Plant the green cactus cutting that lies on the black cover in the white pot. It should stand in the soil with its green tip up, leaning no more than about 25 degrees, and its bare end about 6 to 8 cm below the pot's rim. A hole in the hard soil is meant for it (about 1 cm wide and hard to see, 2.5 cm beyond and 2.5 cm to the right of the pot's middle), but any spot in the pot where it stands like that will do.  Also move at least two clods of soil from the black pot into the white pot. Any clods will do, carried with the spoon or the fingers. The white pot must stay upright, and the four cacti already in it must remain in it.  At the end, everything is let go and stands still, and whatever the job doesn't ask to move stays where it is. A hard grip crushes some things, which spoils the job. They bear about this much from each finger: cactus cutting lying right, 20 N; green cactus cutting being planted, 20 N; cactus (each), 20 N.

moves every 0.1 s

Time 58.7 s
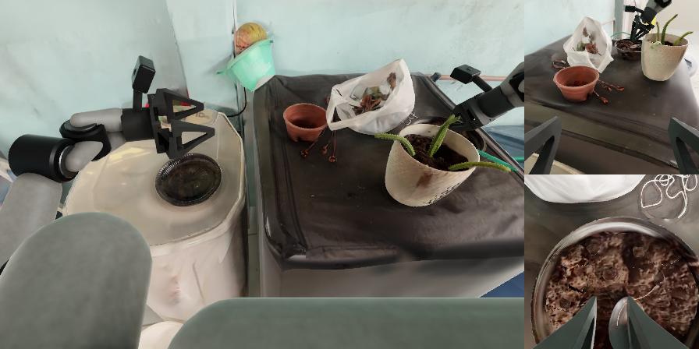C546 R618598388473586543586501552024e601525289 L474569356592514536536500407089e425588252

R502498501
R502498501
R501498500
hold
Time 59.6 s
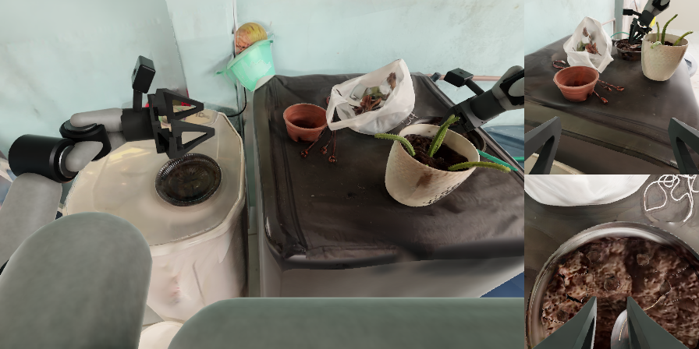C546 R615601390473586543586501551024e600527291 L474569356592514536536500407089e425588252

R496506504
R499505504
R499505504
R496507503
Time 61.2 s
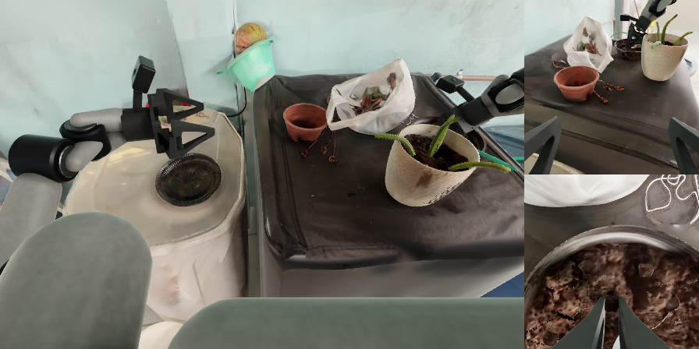C546 R615606392474586544586500551011e597530294 L474569356592514536536500407089e425588252

R496498501
R498498501
R498499501
R498498501
R498499501
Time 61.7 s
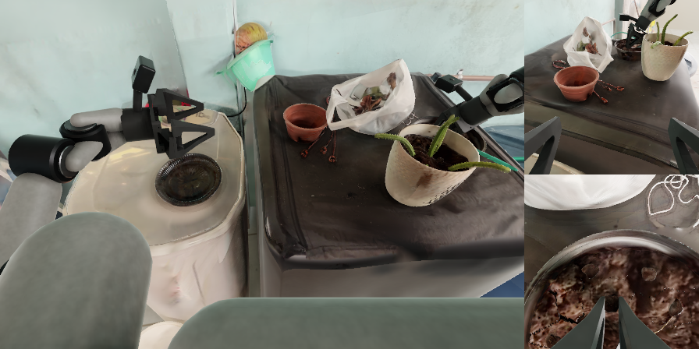C546 R614606393473586544586501551011e597530294 L474569356592514536536500407089e425588252

hold
hold
hold
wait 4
R502477496
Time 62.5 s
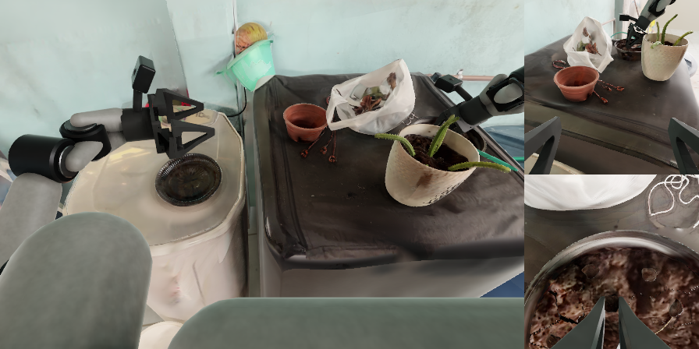C546 R614606392473586543586501551011e598529293 L474569356592514536536500407089e425588252

R504455493
R508437492
R512434492
R505448476499498497500
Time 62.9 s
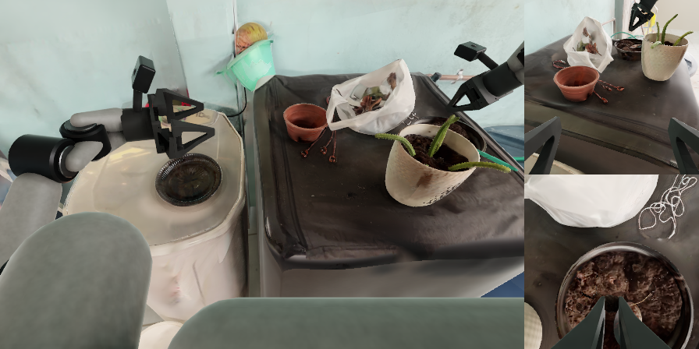C546 R614584389473586543585500553011e601518287 L474569356592514536536500407089e425588252

R495458465496494496500
R491474462495493496500
R492484465496494496500
R491494464495494496500
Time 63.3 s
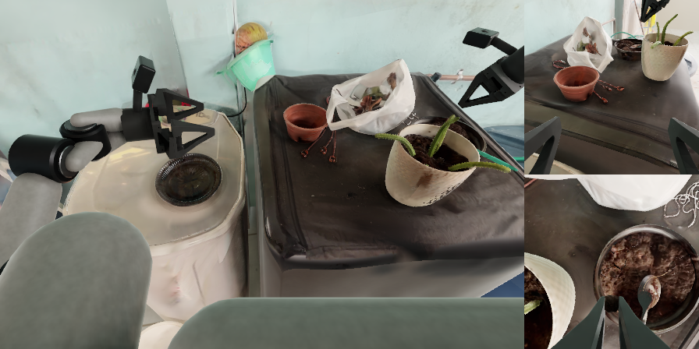C546 R609576376473590534579500562011e605509275 L474569356592514536536500407089e425588252

R488498464495495497500
R487497465497496498500e511490471
R488496466498497498500e510491471
R490501466
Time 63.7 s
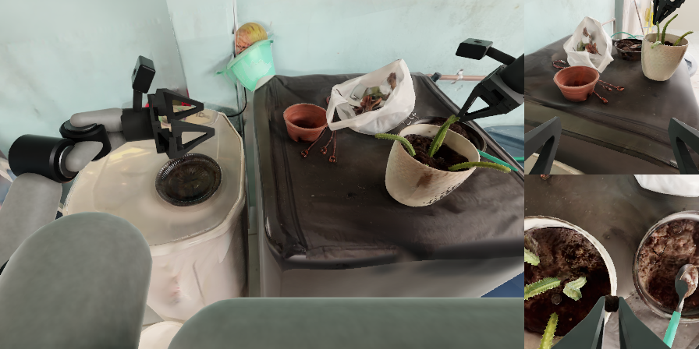C546 R601576362473592528574501568011e608505266 L474569356592514536536500407089e425588252

R489506466
R489505470
R493502481
R498507489
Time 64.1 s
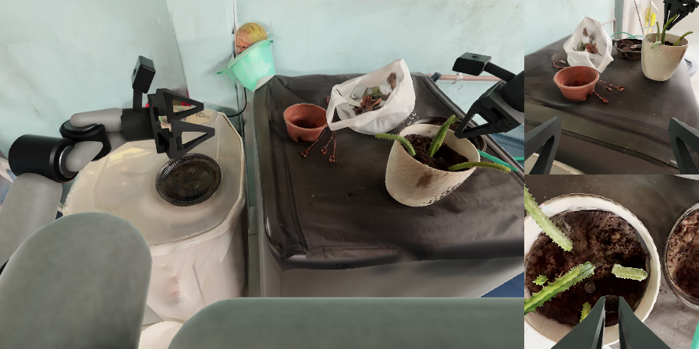C546 R596578353474592528574501567011e609503258 L474569356592514536536500407089e425588252

R498513493
R497517493
R497516494
R499513494
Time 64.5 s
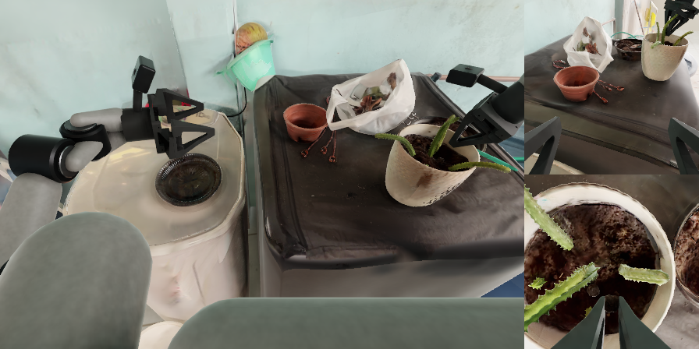C546 R595583352474593528574500567011e610504258 L474569356592514536536500407089e425588252

R499510495
R500509496
R499509496
R499509495
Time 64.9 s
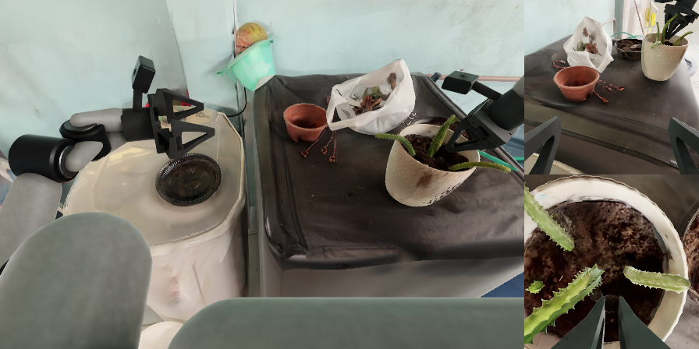C546 R594585351475593528574500567011e610505259 L474569356592514536536500407089e425588252

R499508495
R500506496
R502504497
R502502497
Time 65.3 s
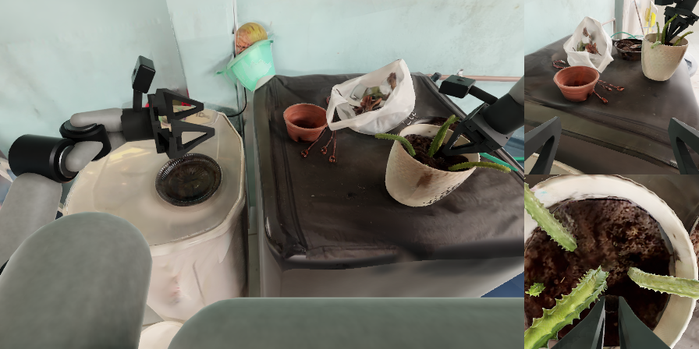C546 R594587351474593528574500567011e610505259 L474569356592514536536500407089e425588252

R502502497
R502502497
R502502497
R501501498
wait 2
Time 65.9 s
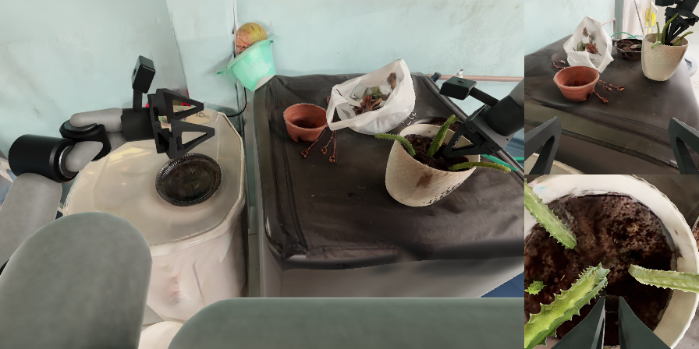C546 R594587350475593528575501566011e610505259 L474569356592514536536500407089e425588252

hold
hold
R500500500500500500514
R500499500500499500510
R501499500500500500507
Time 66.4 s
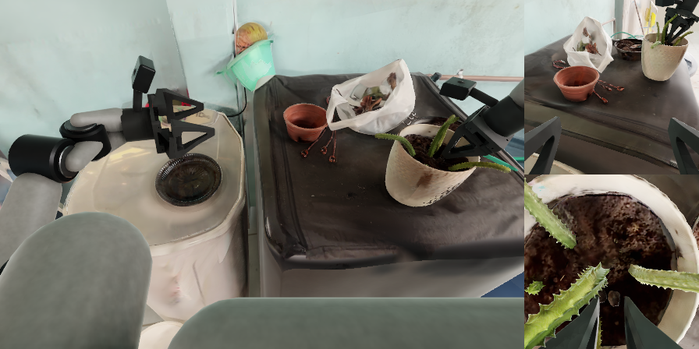C546 R594587350475593528575500566020e610505258 L474569356592514536536500407089e425588252

hold
hold
hold
R509479500
R518459501
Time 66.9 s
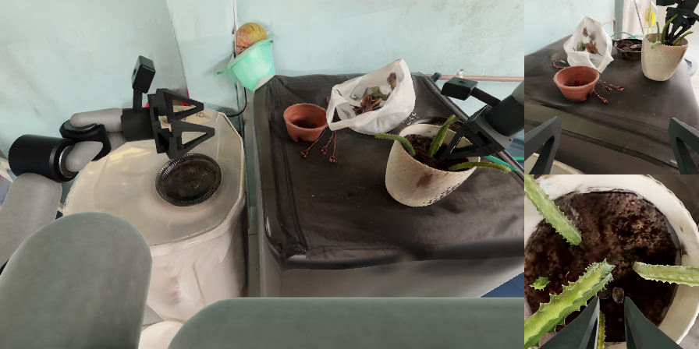C546 R595585349473593526574503567020e610504257 L474569356592514536536500407089e425588252

R530446504
R537446507
R539454502501500499540
R539457502500500499540
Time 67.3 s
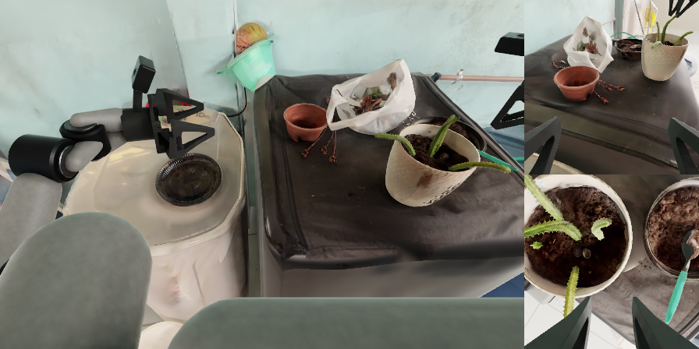C546 R609567350474593526574502567043e609501253 L474569356592514536536500407089e425588252

R523472502501500500526
R506486504502500500507
R495497501
R495499501
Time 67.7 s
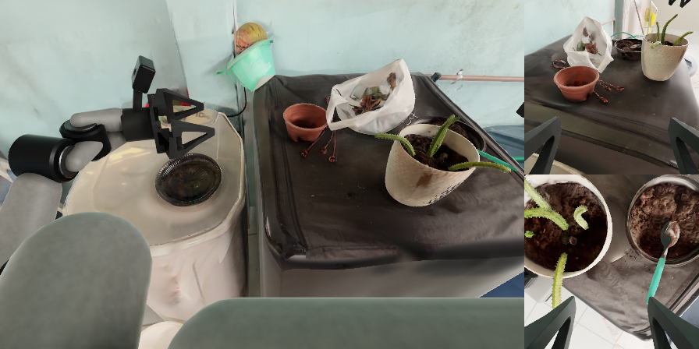C546 R615561350476593528575500566058e609500252 L474569356592514536536500407089e425588252

R496499502
R497499502
R497499501
R498499501
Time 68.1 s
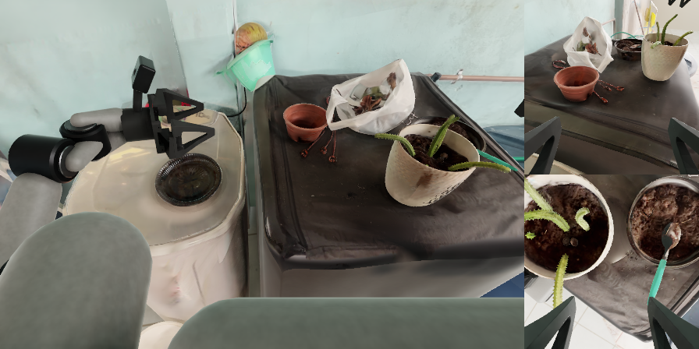C546 R614561351475593528575500566058e609500252 L474569356592514536536500407089e425588252

hold
hold
hold
hold
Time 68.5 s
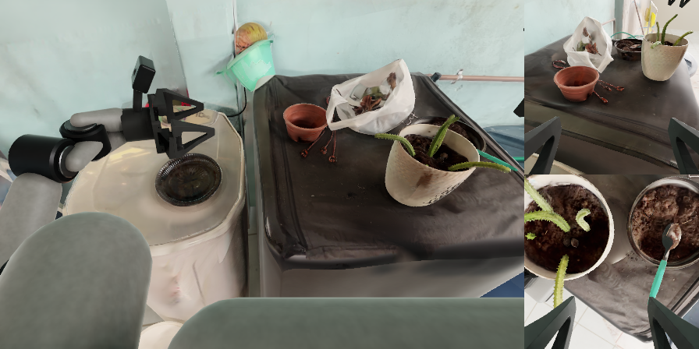C546 R614561351475593528575500566058e609500252 L474569356592514536536500407089e425588252

hold
hold
hold
hold
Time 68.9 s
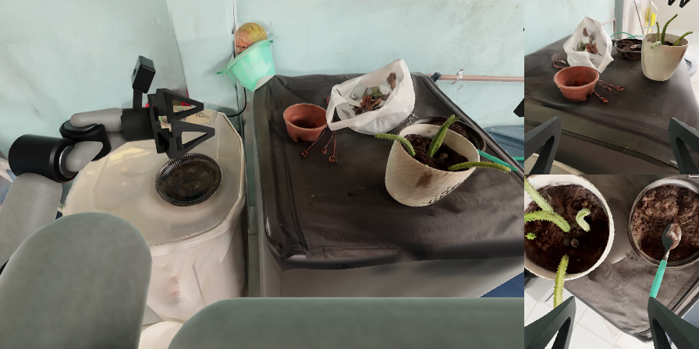C546 R614561351475593528575500566058e609500252 L474569356592514536536500407089e425588252

hold
hold
hold
hold
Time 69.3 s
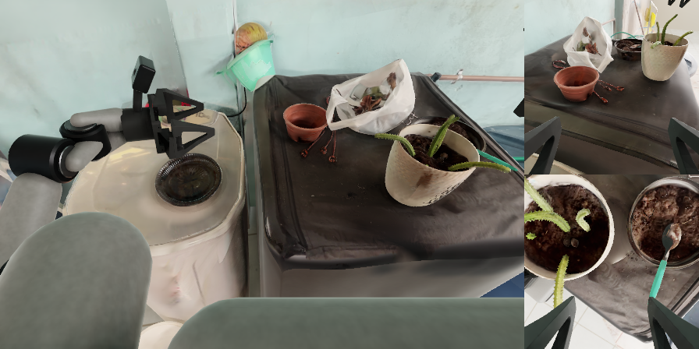C546 R614561351475593528575500566058e609500252 L474569356592514536536500407089e425588252

done
